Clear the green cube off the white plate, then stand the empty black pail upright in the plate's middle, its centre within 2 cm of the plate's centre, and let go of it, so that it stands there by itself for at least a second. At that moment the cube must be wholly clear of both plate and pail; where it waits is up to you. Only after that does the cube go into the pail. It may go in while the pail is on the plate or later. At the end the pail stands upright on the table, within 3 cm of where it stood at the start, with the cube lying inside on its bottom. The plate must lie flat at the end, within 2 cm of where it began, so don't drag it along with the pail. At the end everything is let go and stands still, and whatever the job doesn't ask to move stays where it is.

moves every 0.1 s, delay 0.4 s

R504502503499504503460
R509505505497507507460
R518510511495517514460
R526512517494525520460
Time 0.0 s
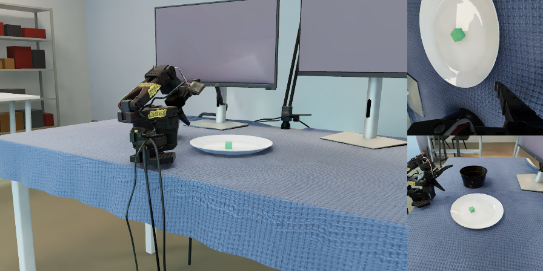C511 R491537505538584539450554432115

R531516520492531524472
R536519523490537526484
R539521525489541526500
R541523526488544525500
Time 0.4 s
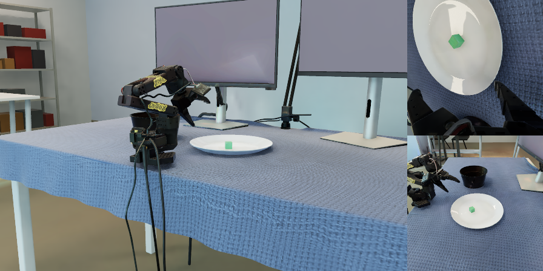C511 R495539508533589532435546439068

R537523523488540521500
R532523519488535519500
R522519513490525513500
R514515507493515508500
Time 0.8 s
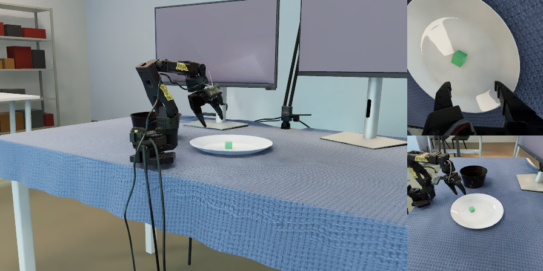C511 R506542516518597514408522468047

R506508501497505504500
R502503499
R500502498
R500503498
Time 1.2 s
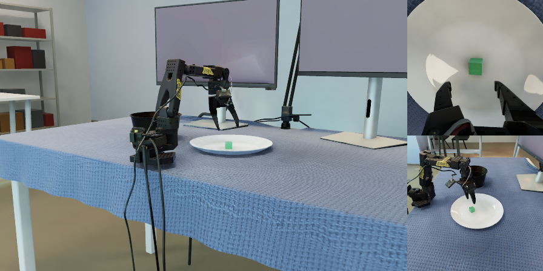C511 R515547522504600500400504498047

R500502498
R500502499
R500502498
hold
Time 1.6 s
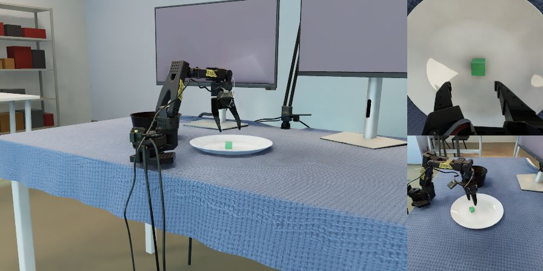C511 R515547522503600500400503499047

hold
hold
hold
R500506500
R500511500
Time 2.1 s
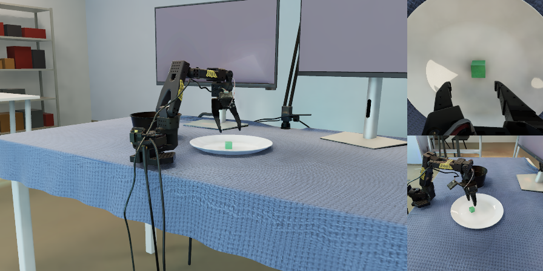C511 R515548522503600499400503500047

R499518501500498500500
R499524500500497500500
R501521500
R502515500
R503509500
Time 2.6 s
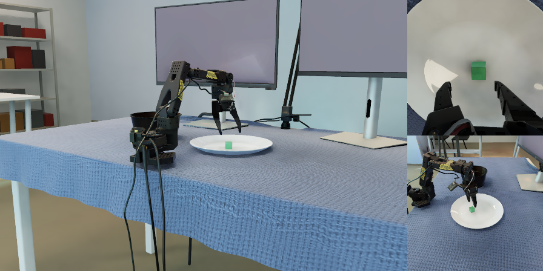C511 R516550522503600500400503500047

R503506500
R502503501
hold
hold
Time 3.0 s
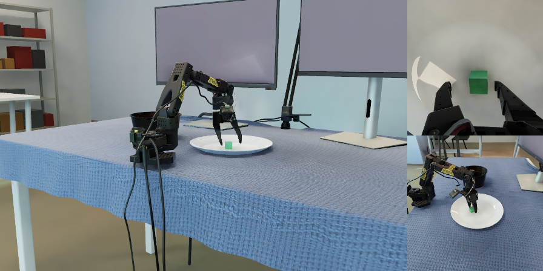C511 R516558522502600499400502500047

hold
R501500501500498500460
R501500501500499500460
R501500500500500500472
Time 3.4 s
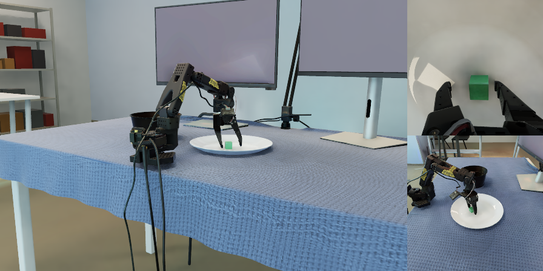C511 R516559521502600498400502500047

R500499500500500500489
R500499500500500500489
R500500500500500500489
R500493500
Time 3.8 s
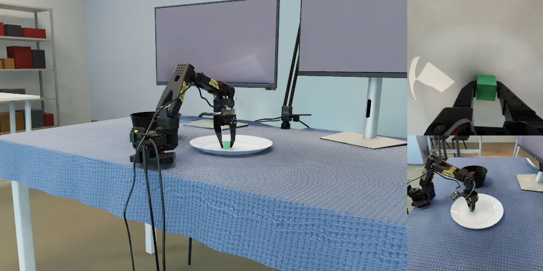C511 R516559522502600499400502499019

R500486500
R493477501501495499490
R485471501501490499490
R465479501500480500490
R448490502500471500490
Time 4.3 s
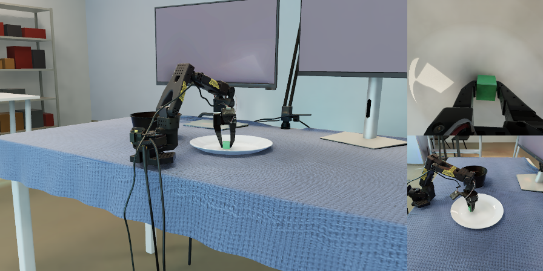C511 R516559521500600497400500499019

R441497502500466499490
R440499501501465499490
R447503501500469500490
R456506501500474500490
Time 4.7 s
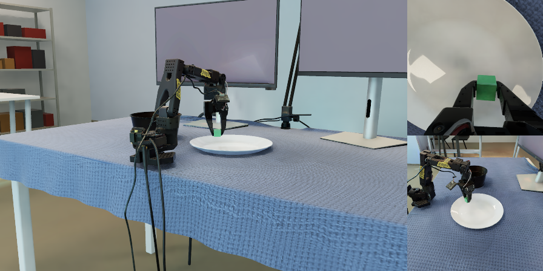C511 R503550521501600497404500473019

R472516500501484500490
R484524499501491500490
R492521498499497500490
R496517498
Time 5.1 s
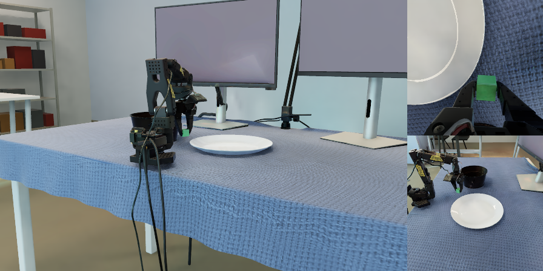C511 R484550522502600498422501437019

R499511499
R499507498
R499504498
R498502498
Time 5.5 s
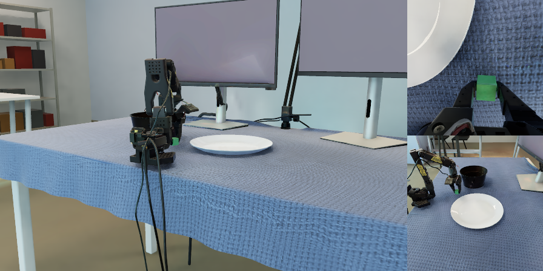C511 R478557523503600502431504428019

R499501499
hold
hold
hold
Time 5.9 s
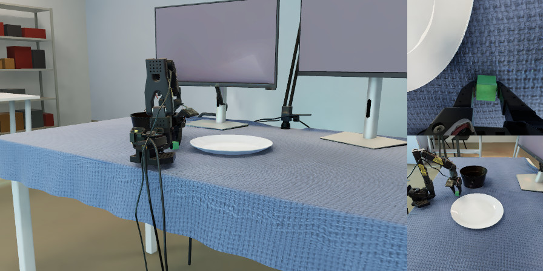C511 R478560523503600501431503428019

R499500499500500500521
R499500499500500500521
R499494500502498500517
R499487500503497500500
R499469501507494499500
R499456502511492498500
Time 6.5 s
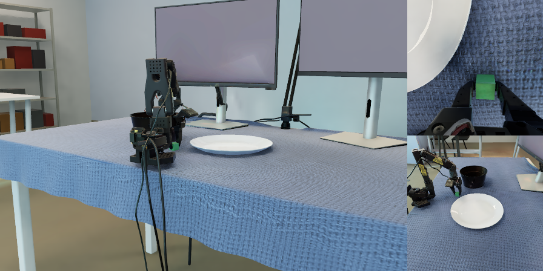C511 R478560523503600501431503428028

R493451509515489498500
R486451513515487498500
R474469519512486500500
R464485524509486502500
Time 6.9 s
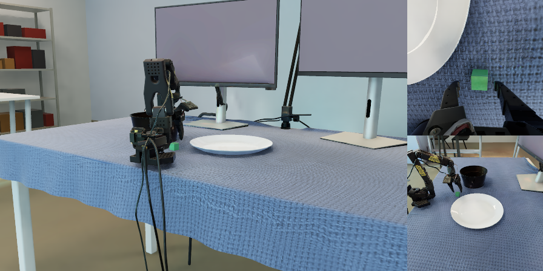C511 R477550521504600506435507425038

R460495525505488503500
R460499526504488503500
R468501521503491502500
R476501515502494502500
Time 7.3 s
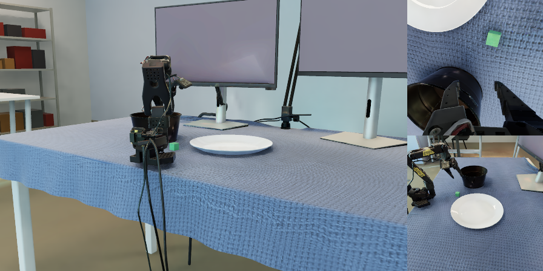C511 R469537528502597523449521417038

R485500510502496501500
R491499506502497501500
R496499503
R498499501
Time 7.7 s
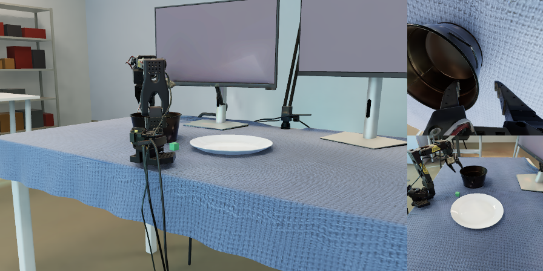C511 R455536537494596528460523411038

hold
hold
hold
hold
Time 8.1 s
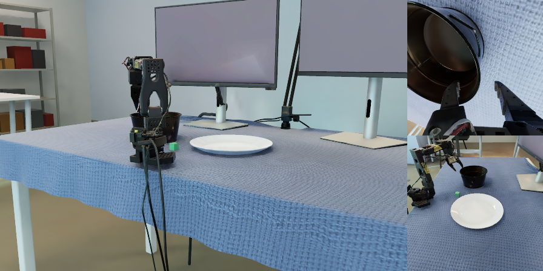C511 R452536539493596529463524410038

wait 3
R501504502
R501509504
R503516506
R505523507498500498500
R505520506
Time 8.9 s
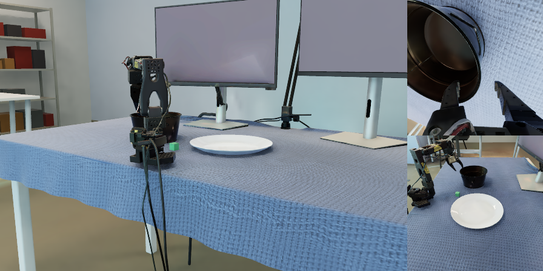C511 R451536539492595530463525411038

R505516505
R504510503
R504508501
R503504501
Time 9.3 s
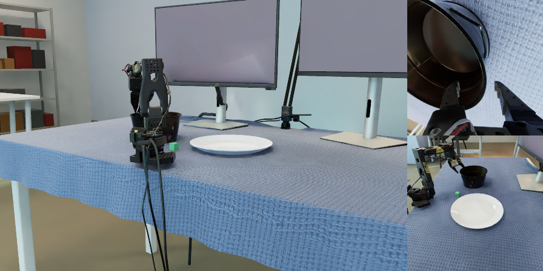C511 R451542543492595531462526411038

R503503499
R503502499
R503501499
R502501499
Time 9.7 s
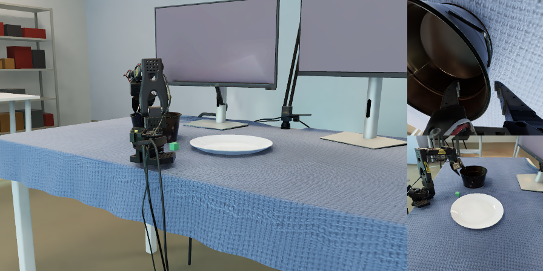C511 R452545544493595531462526411038

R503501500
hold
hold
hold
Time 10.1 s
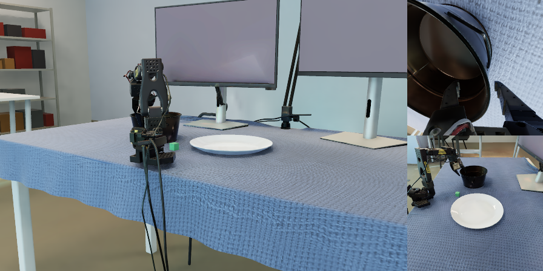C511 R452545544493595530462526411038

hold
R500500500500500500462
R500500500500500500462
R500500500500500500474
R500500500500500500493
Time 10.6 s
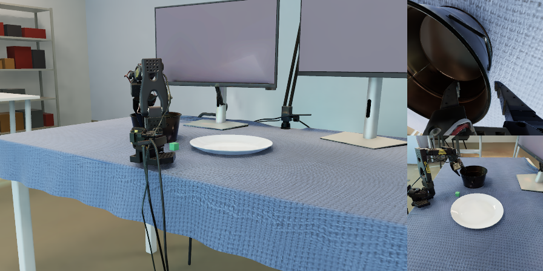C511 R452545544493595530463526411038

hold
hold
R500493500
R500487500
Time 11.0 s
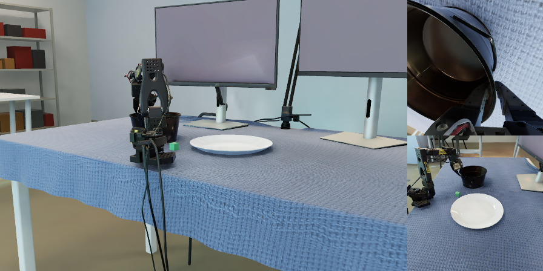C511 R453545544493595531462526411004

R504476498500503500497
R507467498502505501497
R526470494505515502497
R542476490507524502497
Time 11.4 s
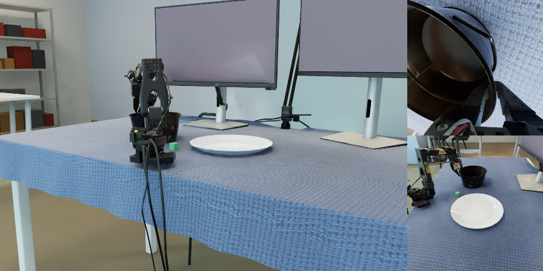C511 R453545543495596527462523410004

R555486482505531502497
R557492479504532501497
R558493480505532499497
R559492479505533498497
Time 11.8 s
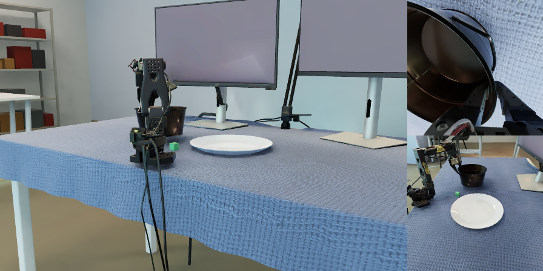C511 R463537539499597524448520417003

R554497480504530498497
R550500482504527497497
R535509490504518497497
R521517495503511498497
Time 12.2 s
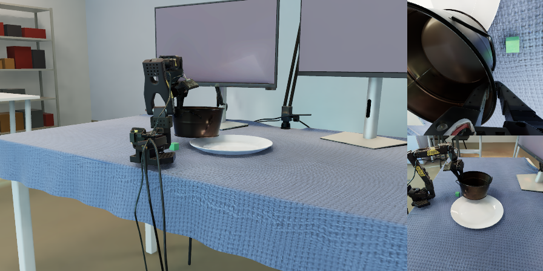C511 R484537530509597521419519445003

R508515499502504498497
R505510501503502498497
R503506502
R502504501
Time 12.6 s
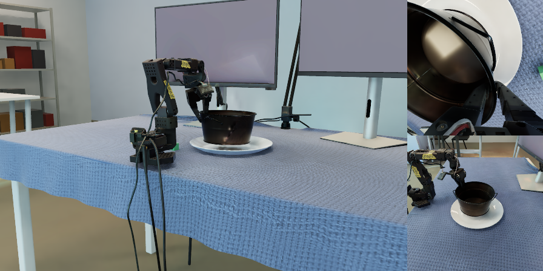C511 R500541522516597519405521476003

R502501502
R502499501
R502499501
R502499502
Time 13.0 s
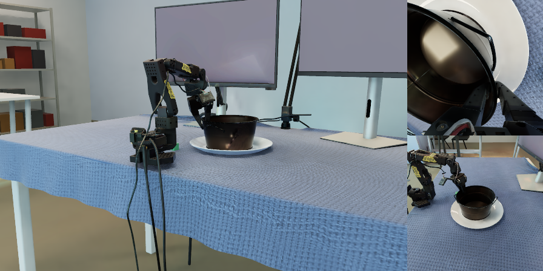C511 R502545523519596521405523478003

R502499502
R501499501
hold
R501499501500500500540
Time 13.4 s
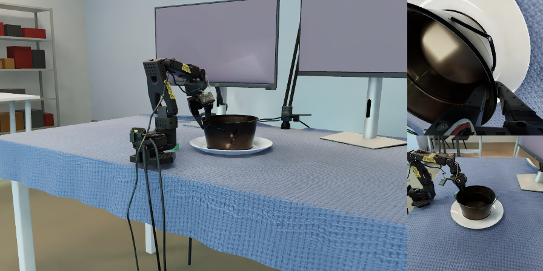C511 R502545523519596522406524478003

R500500500500500500540
R495495497500500501535
R491490495500500501516
R489480494500498501505
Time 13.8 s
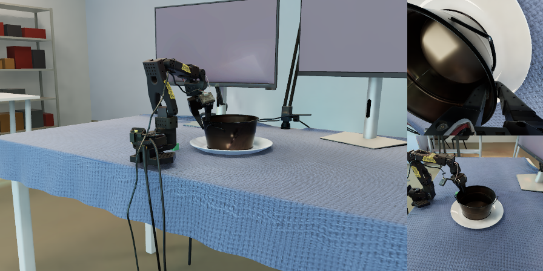C511 R502545523520595523406525478007

R488472493499497500500
R475477497499487500500
R462487499497476501500
R453501500493469502500
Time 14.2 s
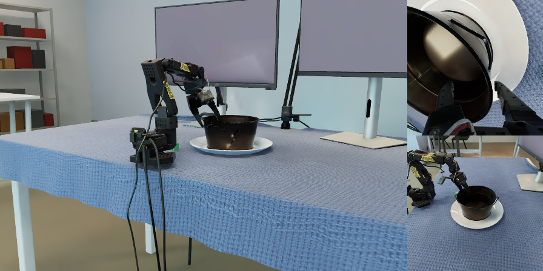C511 R501542521519596522405524478045

R450513499490466503500
R462527498487475504500
R475537497485484503500
R487535497486492502500
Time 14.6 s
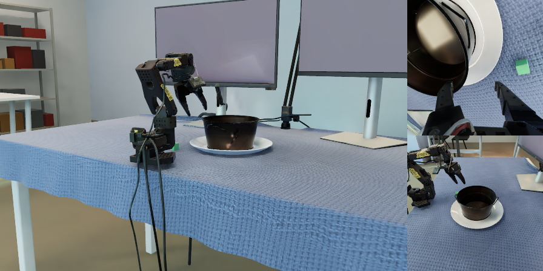C511 R490535521514596523412523458045

R495528496489496501500
R498519497492499501500
R498512497494499501500
R498506498497499500500
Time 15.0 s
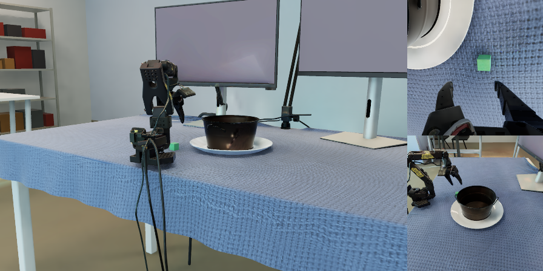C511 R476545521504599511430511430045

R498502498
R498501498
R498500498
R498500498
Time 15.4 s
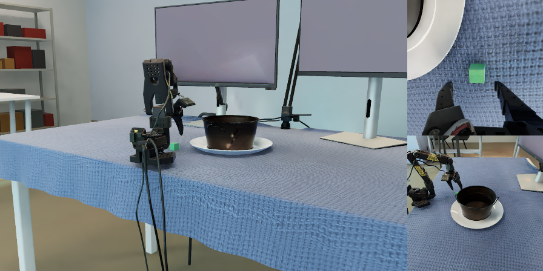C511 R476552521503600503431504428045

R499501498
hold
hold
hold
hold
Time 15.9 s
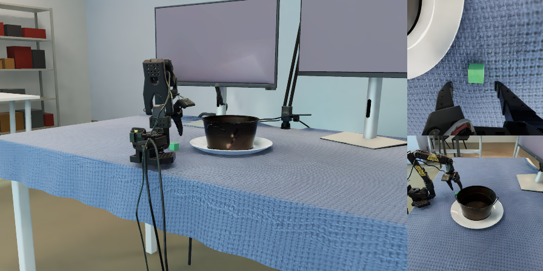C511 R475553521503600502431504428045

R500506500
R501513500
R502516501
R504516503
R504511503
R503507501
R502503501
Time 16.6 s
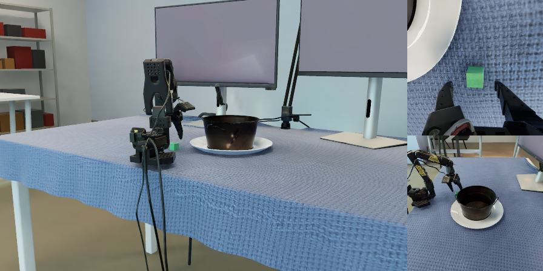C511 R475556521503600502431504428045

R502501500
hold
hold
R501501500500500500462
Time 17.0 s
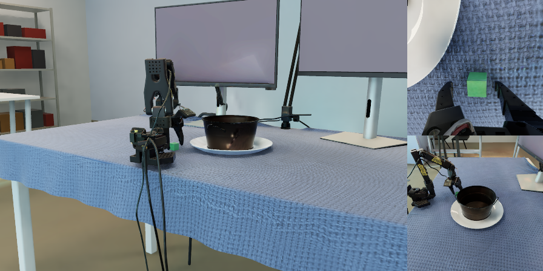C511 R476560522503600501431503428045

R501500501500500500462
R501500501500500500473
R501500500500500500489
R500500500500500500489
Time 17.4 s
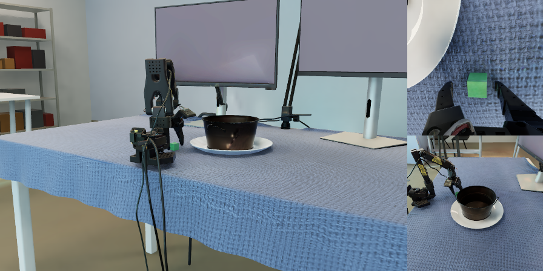C511 R476560522503600502431503428035

R500500501500501500489
R500493500501500500490
R500486500503500500490
R501468501507500499490
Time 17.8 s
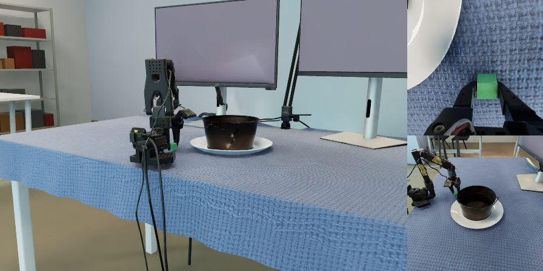C511 R476560522503600501431503428019

R502452503511500499490
R509446507514499497490
R516448506512499496490
R530464507508501495490
R541480509504501494490
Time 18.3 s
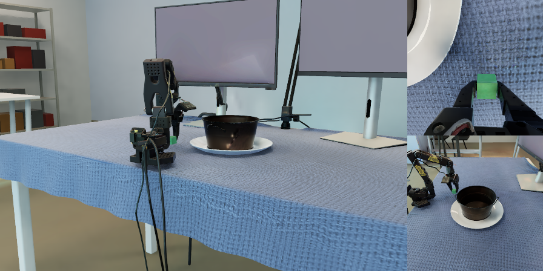C511 R476552520503600503430504428019

R552493508499502495490
R559498508497502496490
R553508507496502498490
R544516507496502500490
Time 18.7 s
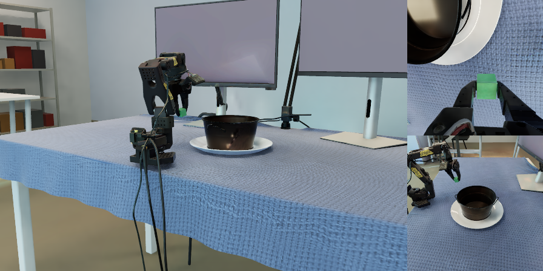C511 R486534523510598518432520429019

R527532504494501504490
R515545502493501506490
R504544500493500506490
R500538499494500505490
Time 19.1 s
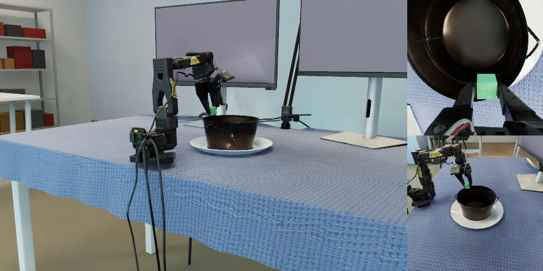C511 R507535526514598513432519429019

R499525499496499504490
R499518499497500503490
R499510501
R499506501
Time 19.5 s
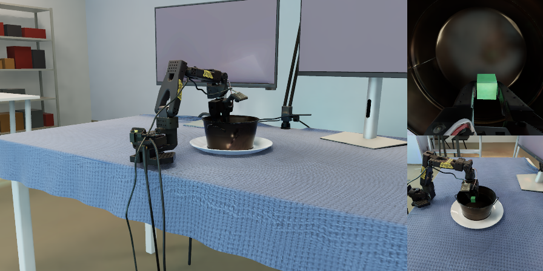C511 R514552528508600505430509429019

R500503501
R499502500
hold
hold
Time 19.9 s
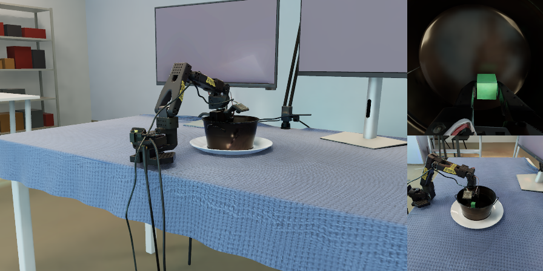C511 R514557527505600502430505428019

hold
hold
R499500501500499500521
R500500501500500500521
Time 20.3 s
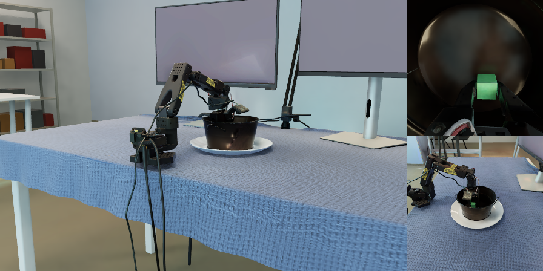C511 R514558527505600502430505428019

R500492500501500499517
R500484500502500498505
R499466500505500495500
R500451501508500493500
R494450498510507492500
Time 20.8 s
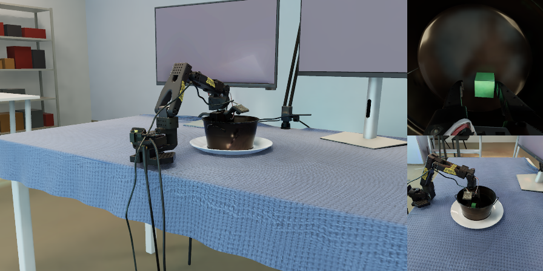C511 R514558527505600502430505428037

R487457495511513493500
R476475490511520497500
R468491488512525501500
R471498489510521502500
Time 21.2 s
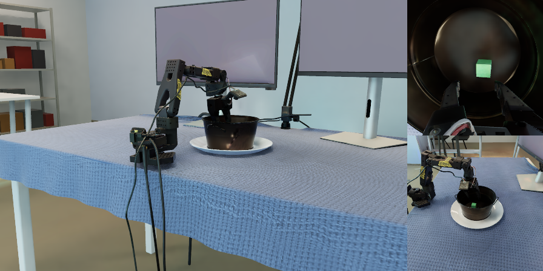C511 R513544527511599508430514430038

R478498492508516502500
R486499495505510502500
R492499498504505500500
R496499499502502500500
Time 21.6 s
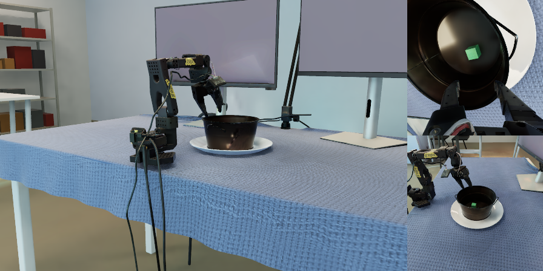C511 R503536522518597518412524458038

R498499500
hold
hold
hold
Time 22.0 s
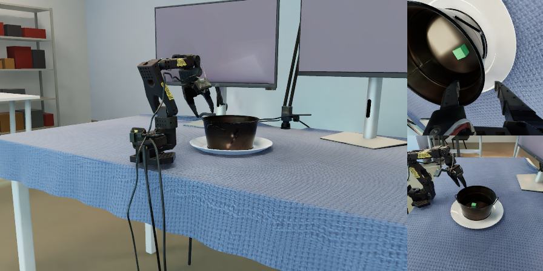C511 R498536520519596522407524472038

hold
hold
hold
R501504501
R502509502
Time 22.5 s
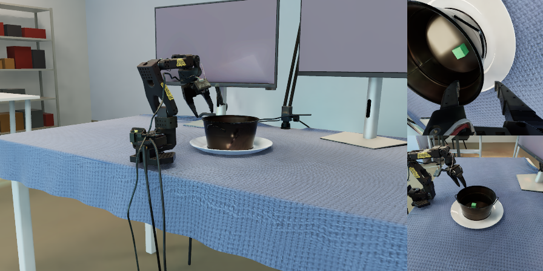C511 R498536520519596523407525472038

R504517502
R506522503
R506520501
R505516500498500501500
R505510499
R503507498
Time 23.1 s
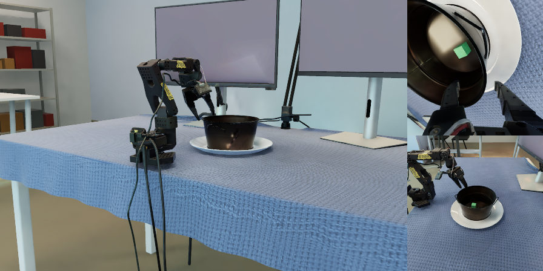C511 R499540522521594525408528473038

R502504499
R501503498
R501502498
R501502499
